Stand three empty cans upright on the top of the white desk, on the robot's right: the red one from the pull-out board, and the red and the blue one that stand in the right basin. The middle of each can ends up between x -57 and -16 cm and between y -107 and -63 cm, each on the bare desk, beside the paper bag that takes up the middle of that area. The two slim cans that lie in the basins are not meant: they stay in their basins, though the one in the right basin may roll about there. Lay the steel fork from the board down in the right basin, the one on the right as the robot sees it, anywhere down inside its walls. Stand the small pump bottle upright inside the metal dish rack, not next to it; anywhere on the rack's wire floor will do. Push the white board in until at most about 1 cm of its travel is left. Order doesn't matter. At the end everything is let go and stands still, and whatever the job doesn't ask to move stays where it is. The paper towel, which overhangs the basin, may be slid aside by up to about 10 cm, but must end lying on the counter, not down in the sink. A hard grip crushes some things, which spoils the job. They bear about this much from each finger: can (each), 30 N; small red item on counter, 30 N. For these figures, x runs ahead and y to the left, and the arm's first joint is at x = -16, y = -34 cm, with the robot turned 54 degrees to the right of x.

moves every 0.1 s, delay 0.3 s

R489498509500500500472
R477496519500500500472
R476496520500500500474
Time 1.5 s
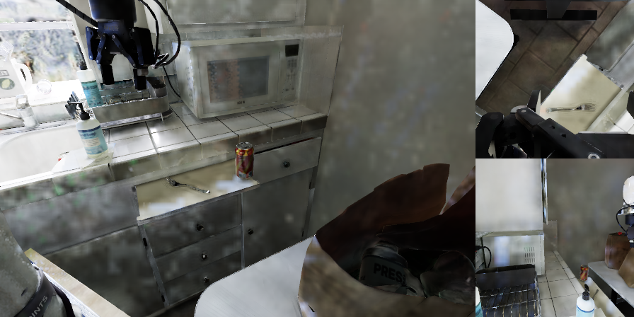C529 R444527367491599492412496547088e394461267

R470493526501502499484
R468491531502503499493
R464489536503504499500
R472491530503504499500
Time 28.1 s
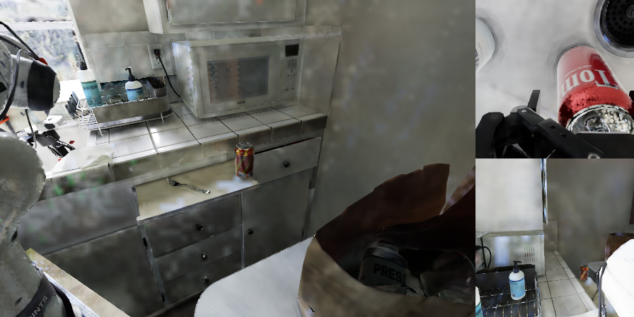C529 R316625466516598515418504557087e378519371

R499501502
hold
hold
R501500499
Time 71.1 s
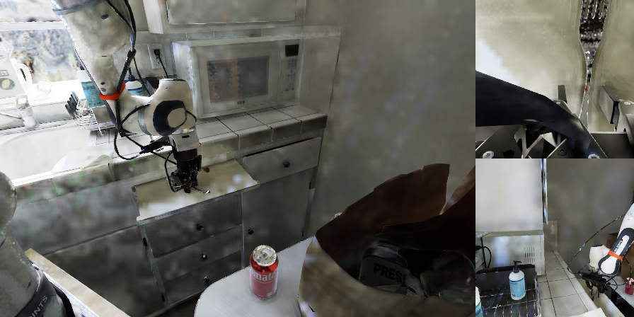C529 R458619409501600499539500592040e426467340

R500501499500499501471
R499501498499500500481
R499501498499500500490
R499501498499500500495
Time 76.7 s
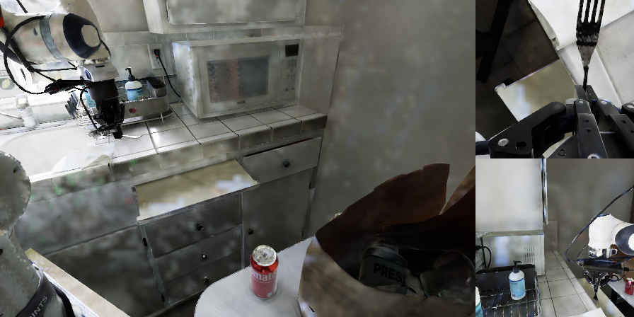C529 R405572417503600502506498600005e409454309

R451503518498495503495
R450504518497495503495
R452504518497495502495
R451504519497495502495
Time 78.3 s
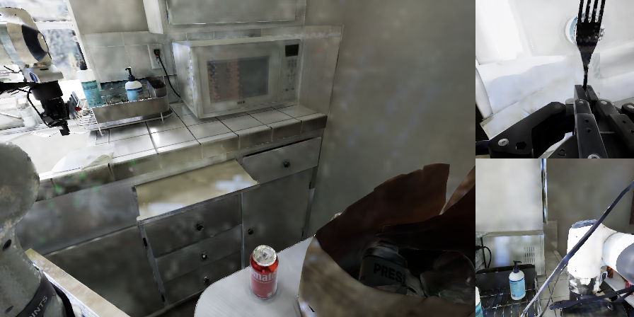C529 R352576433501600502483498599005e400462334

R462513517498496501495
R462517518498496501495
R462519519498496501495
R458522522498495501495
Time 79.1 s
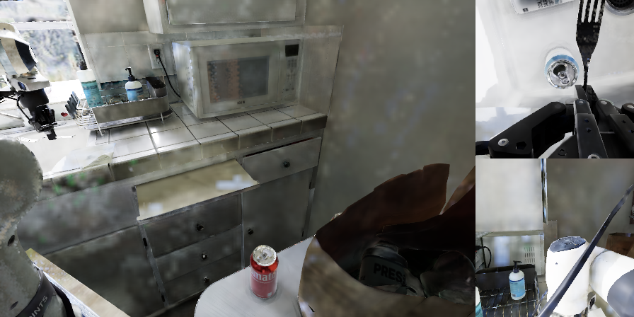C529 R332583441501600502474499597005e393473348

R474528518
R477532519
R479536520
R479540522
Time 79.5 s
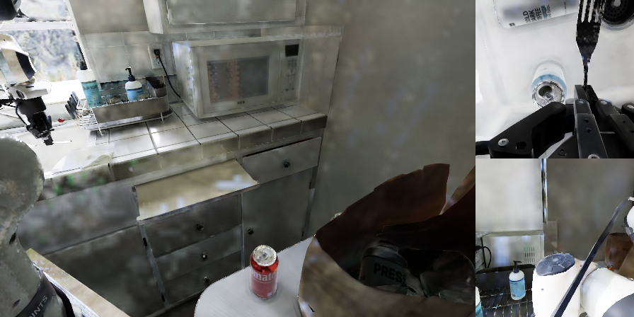C529 R324591445501600501473499596005e388480354

R482533518
R485536518
R488539518
R490544520
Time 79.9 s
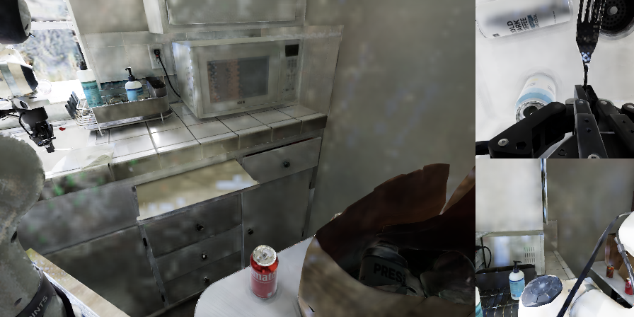C529 R319600449502600501473500596005e384489360

R491536518
R492539518
R492542519501500503495
R493546520501500503495
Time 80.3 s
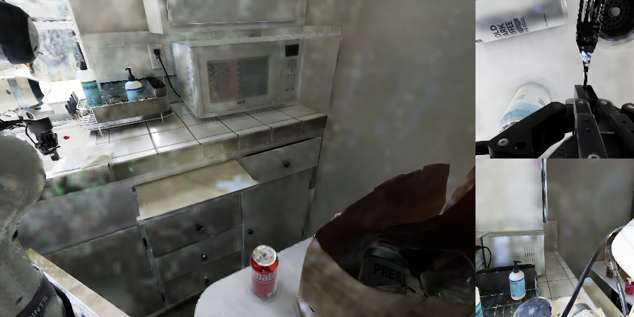C529 R317611452503600499473501596005e381497364

R493538517501500503495
R493537516501499503495
R492534515501499503495
R493531514501498503495
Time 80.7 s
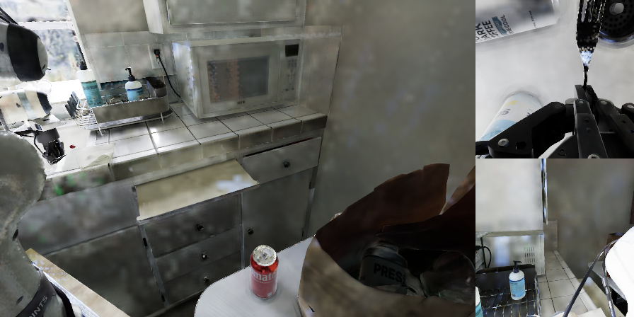C529 R317622454503600499474502597005e379506367

R493525513501498503495
R493522511501498503495
R494519510502498503495
R494517509502498503495
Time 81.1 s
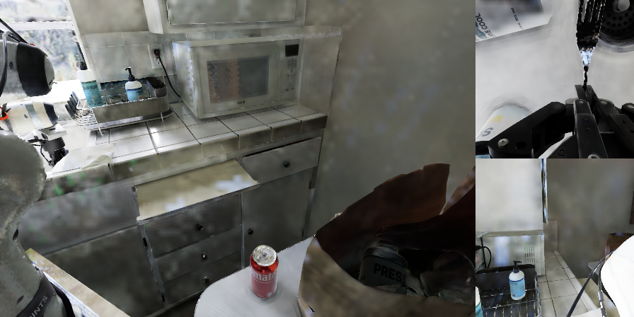C529 R317632456503600498475502597005e378514369

R495516508501498503495
R495515507501498502495
R495515507501498503495
R495515507501498503495
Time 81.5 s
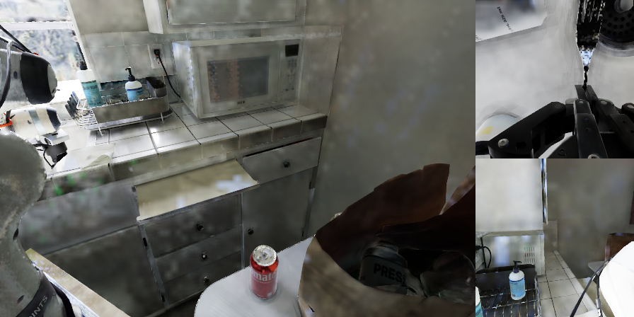C529 R317636457502600499475502597005e377518370

R495514507501498503495
R496511507501498503495
R496508507501498502495
R495506506501498502495
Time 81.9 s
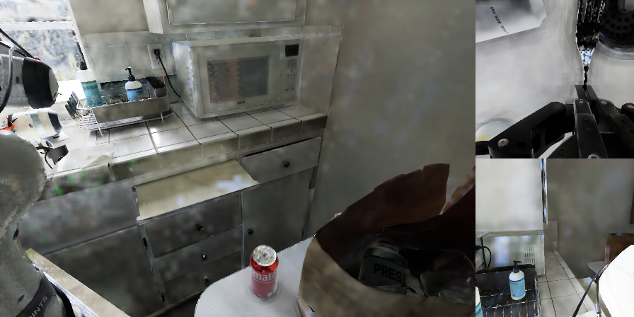C529 R317639457502600499475502597005e376520371

R495504506501498502495
R496504505501498503495
R497504505501498503495
R497504505
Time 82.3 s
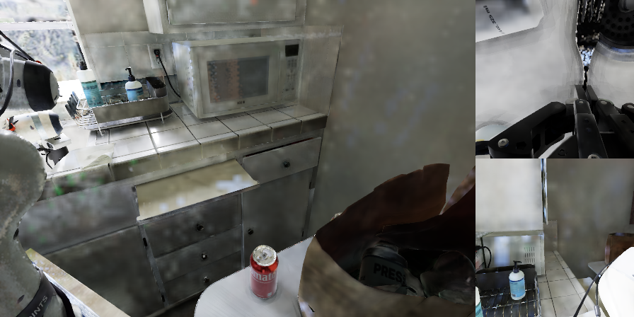C529 R316641457502600499474502597005e376522371

R498504503
R498502502
hold
hold
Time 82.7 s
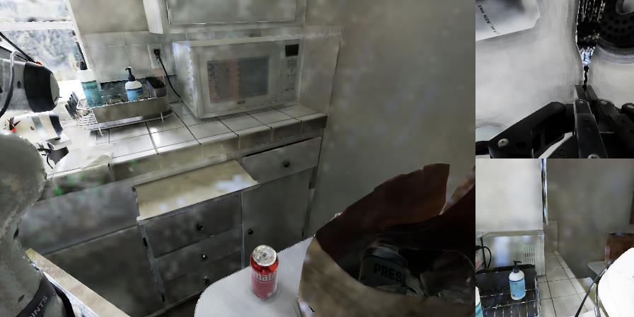C529 R316641458501600500473500596005e376522371

hold
hold
hold
hold
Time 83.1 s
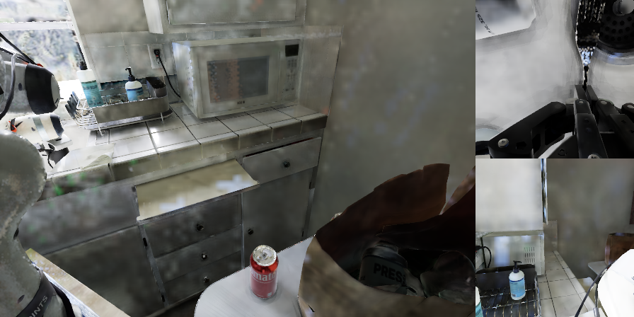C529 R316642459500600500472500596005e376523371

R500500498
R500500498
R500500498
R500500498
R500500498499500500525
R500500498499500500525
R500500498499500500524
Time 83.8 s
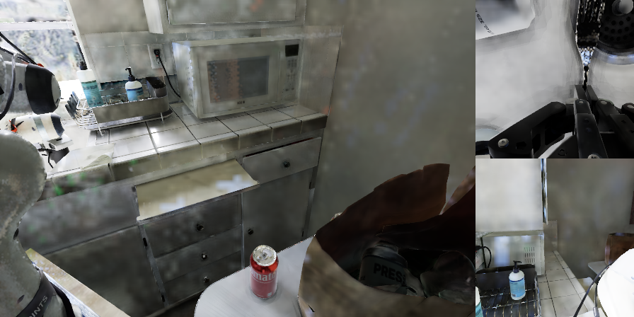C529 R316642459500600500473500596005e376523371

R500500498500500500515
R500500498500500499506
hold
hold
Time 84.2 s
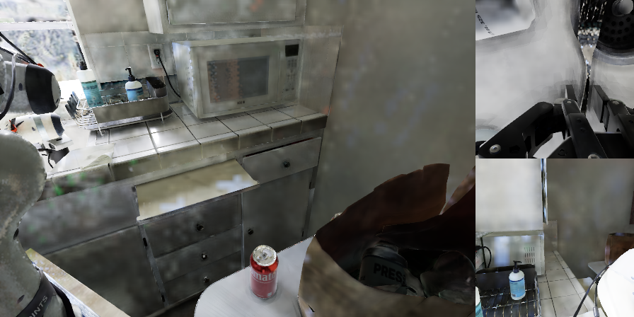C529 R315642459500600500473500596027e376523371

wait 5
R501485500
R501471500
R502452498501500495540
R504438493502499491540
R507427484503499486540
R512422476504499483540
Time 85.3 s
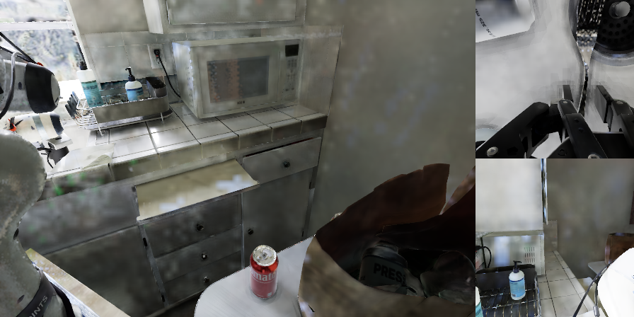C529 R315639460499600500473499596031e376521370

R520424467505500481538
R527428461505500481530
R536440456505500482521
R542451454505500483512
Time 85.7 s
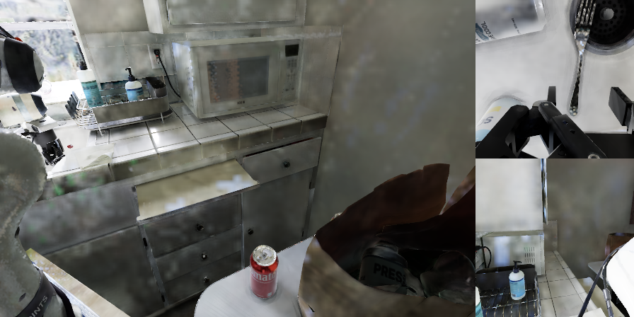C529 R313623458507600502470500596058e374512367

R545468458505500485500
R545480464504501487500
R536489474503501491500
R530497483503501493500
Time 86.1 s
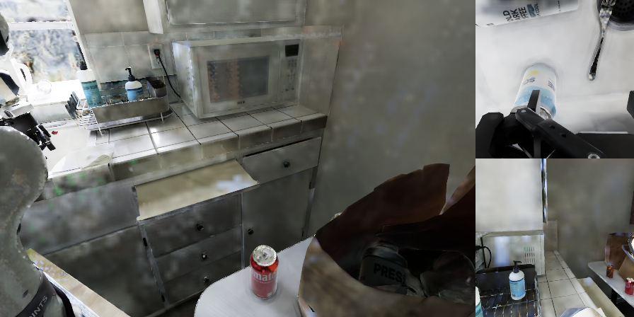C529 R318604446524597507469501595088e373493357

R525502489504500494500
R521504493504500495500
R515505497504500497500
R511504501504500498500
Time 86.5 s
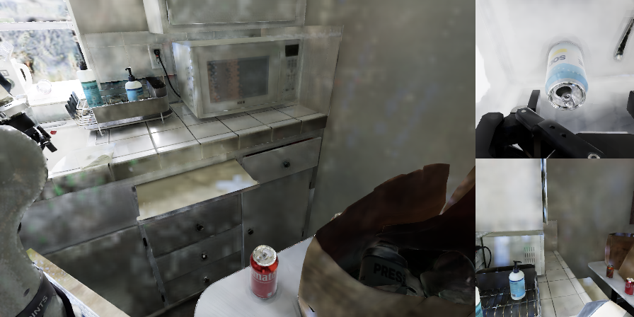C529 R328602438533594508469503595088e375485352

R508503504504500499500
R506503505504500499500
R505504506504500500500
R504505506504499500500
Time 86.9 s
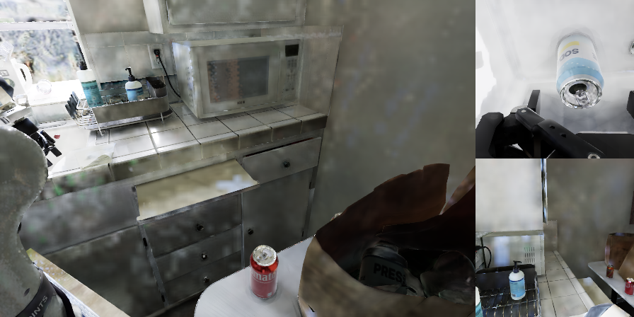C529 R332605435537593508469505595088e375484351

R503504506504499500500
R502502506504500500500
R500500507504500500500
R500499507504500500500
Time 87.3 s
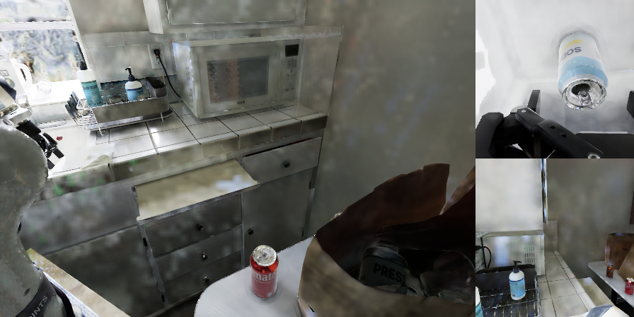C529 R334607435537592508469504595088e375484351

R499498507504500500500
R499499507504500500500
R500499505
R500499503
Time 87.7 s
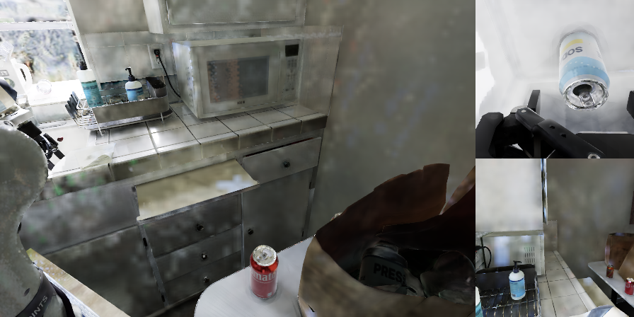C529 R334607435538592509469504595088e375484351

hold
hold
hold
hold
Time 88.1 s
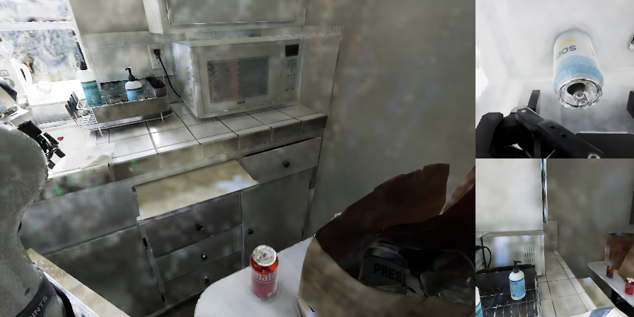C529 R334607437538592511469501595088e375484351

R503507500
R506515501
R509525503
R511533504
R511536505
R510536506
R508530506
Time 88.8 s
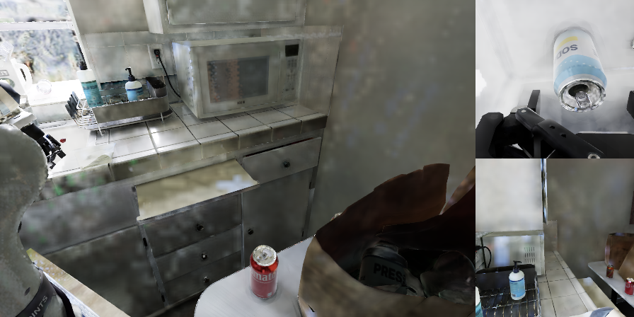C529 R336610437538592512469500595088e375485351

R506524505
R503515505
R501510504
R500506504
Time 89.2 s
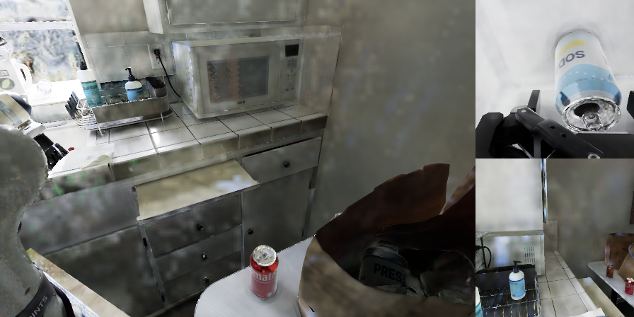C529 R339619438538592512469501595088e374488354

R499505504
R499505504
R500505504
R499505504499500501475
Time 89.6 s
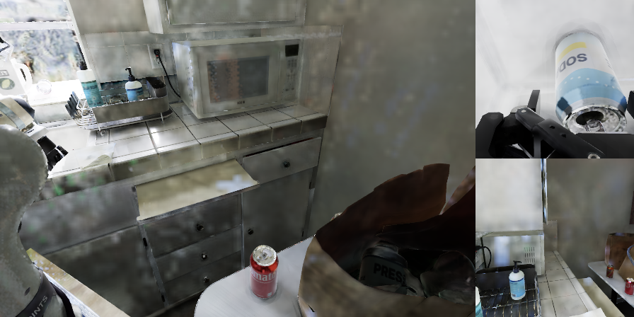C529 R340621438538592512469501595088e373489355

R498504503499500501475
R497503502499500501477
R496502502499499500487
R497500501
hold
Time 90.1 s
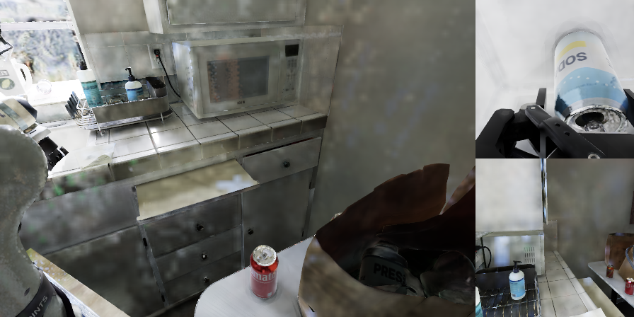C529 R341622438538592512469501595072e374490355

hold
R502499499
R502499499
R502499498
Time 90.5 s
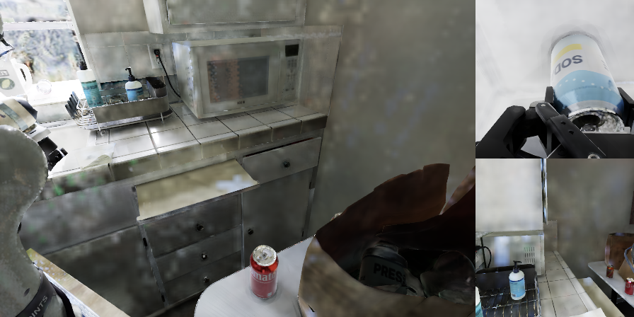C529 R339623439537592512469500595062e374491356

R502499498
R501499499
R496488498
R492478497
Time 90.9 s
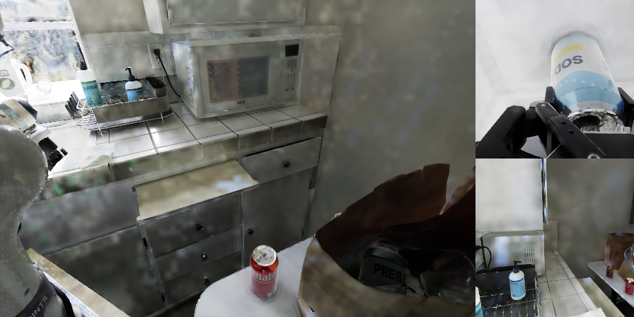C529 R340623439537592512468501595062e374491356

R486466492500502501500
R482456487
R477443479500504501500
R472434472500506502500
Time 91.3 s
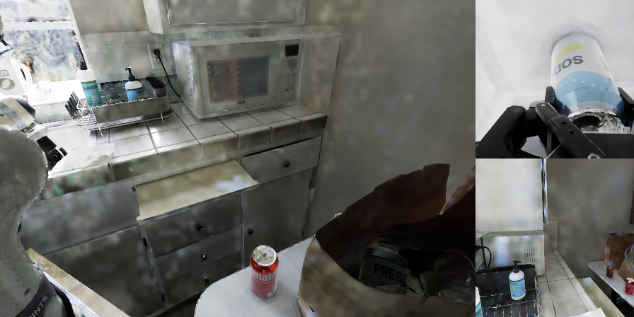C529 R339622439538592511468502595062e374491356

R474430467500506502500
R478430464500507502500
R491430461500507501500
R503431459501508501500
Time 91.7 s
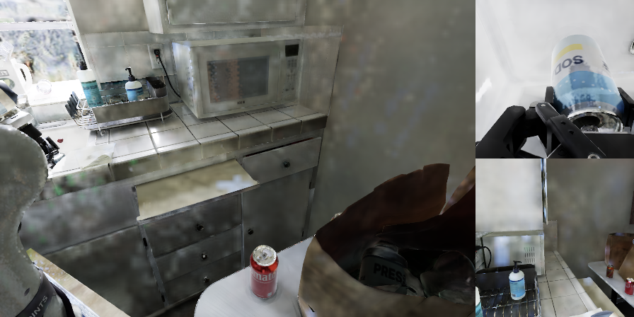C529 R332607436538592511469502595062e374485351

R517433457501508502500
R528434454500508502500
R537440454500508502500
R542445455500507503500
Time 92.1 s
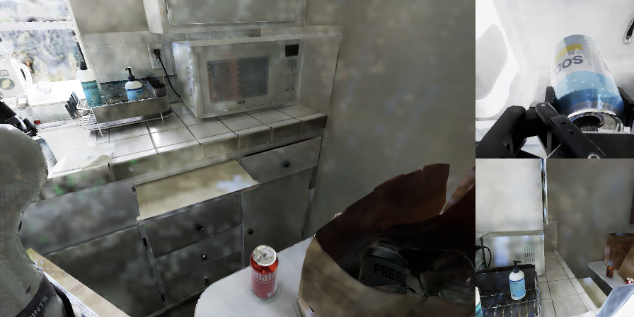C529 R327588429538592509473502596062e376477344

R533464465500506503500
R523482473500504503500
R513496480500503503500
R507503485499502502500
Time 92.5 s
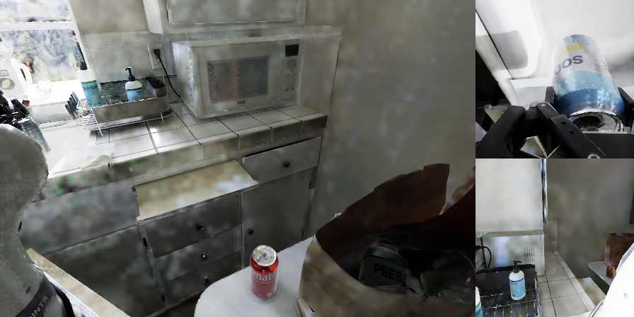C529 R335568420539592508478501598062e384466332

R504505488499502503500
R502503490500502503500
R502500493500502503500
R501498496501502503500
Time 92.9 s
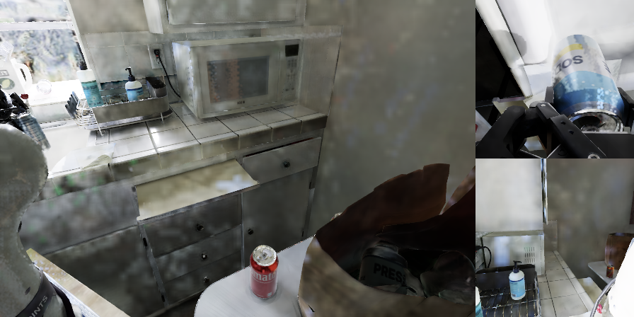C529 R339564416539592507479501598062e388462327

R501498499
hold
hold
R498502500
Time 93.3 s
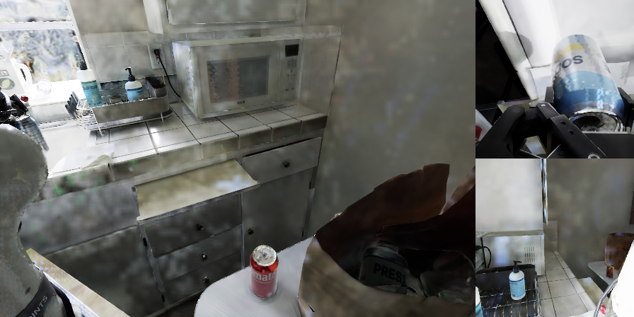C529 R339565414537593506481502598062e389461326

R498502501
R498501501
R498501501
R498501501
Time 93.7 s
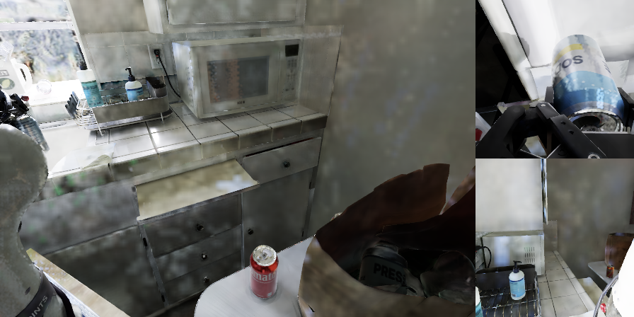C529 R340565414536593506482501598062e390461325

R498501501
R498501501
R499501502
R499501502
R499501502
R499500502
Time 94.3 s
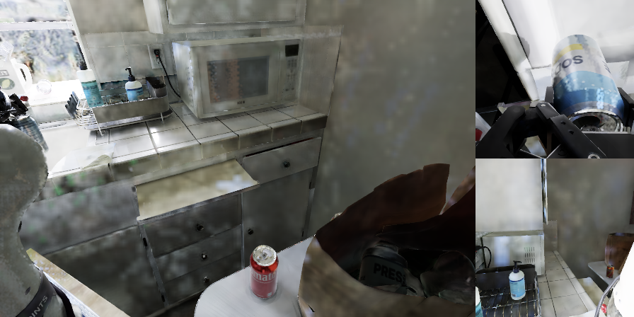C529 R339565414537593506482501598062e390461325

R499500502
R499500502
R499499502
R499499502
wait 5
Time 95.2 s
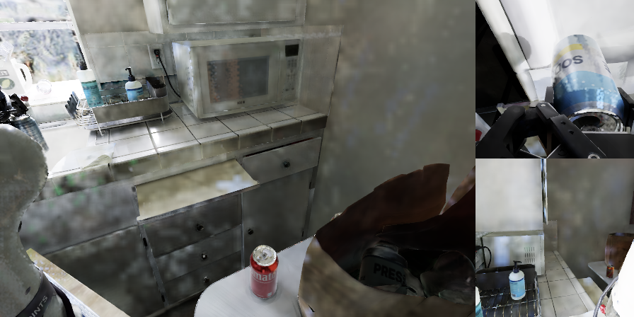C529 R339565414536593506482500598062e390461326

R515490493
R529482488500502499500
R542477484
R551475479500502500500
R553477477500502501500
R555482476
R556486476499501501500
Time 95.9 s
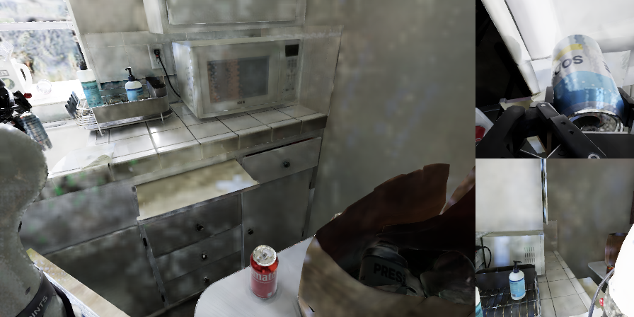C529 R343563414537593506484500599062e391460325

R554490477
R555493479499501501500
R555495481500501502500
R553497483
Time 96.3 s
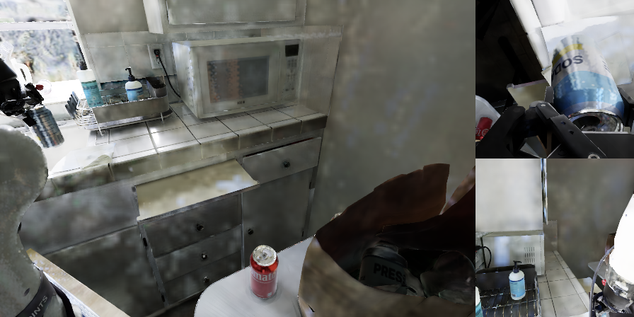C529 R358556411538592505488500599062e399456316

R553499485501500502500
R553500486501500502500
R552501488
R552502489502499501500
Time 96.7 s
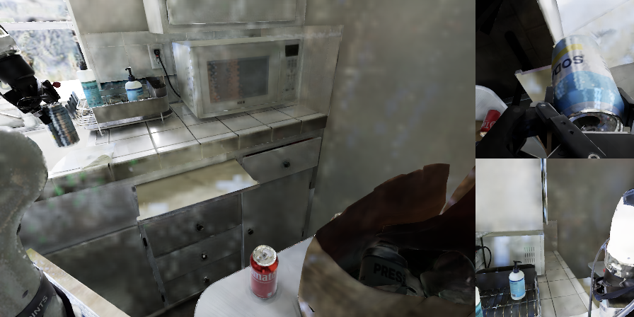C529 R371555408538592502491502600062e404454310

R553503490503499501500
R552504491503499501500
R553505491503499501500
R553505491502499500500
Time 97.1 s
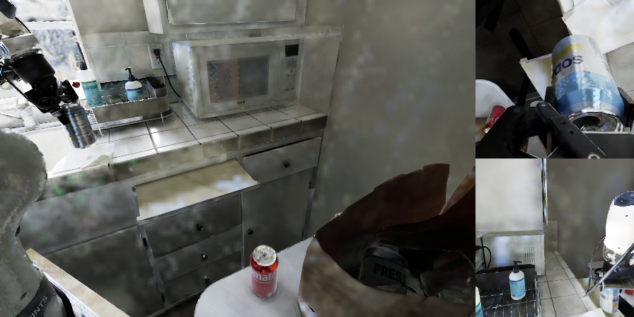C529 R387555406537593499495503600062e409453304

R551505491502499500500
R551506491
R551507491503499500500
R550507490
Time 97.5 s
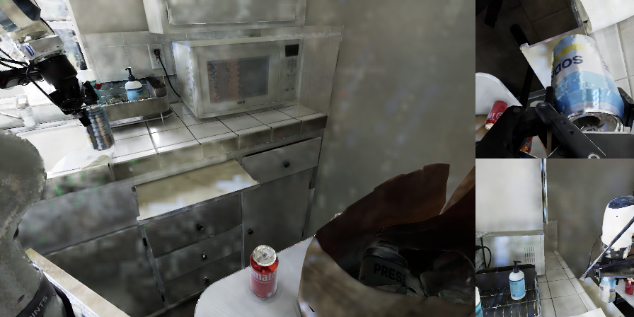C529 R402556405536593498498502600062e413453299

R550507489503499500500
R550507488502499500500
R548507488
R548508488502499500500
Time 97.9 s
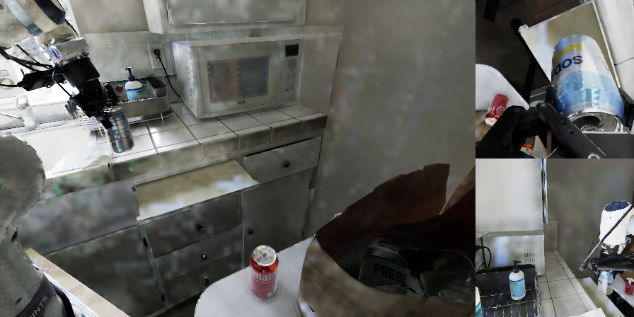C529 R416558404536593498501502600062e415453297

R548509487
R547509486502499500500
R547509485
R546510484502499500500
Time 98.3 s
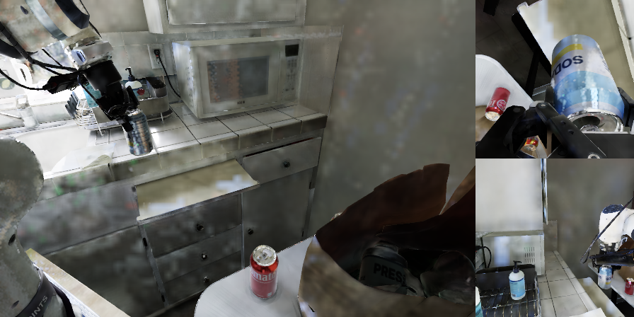C529 R430560403535594496504502600062e417453294

R544510485
R544510484503499500500
R544511483
R543511482502499500500
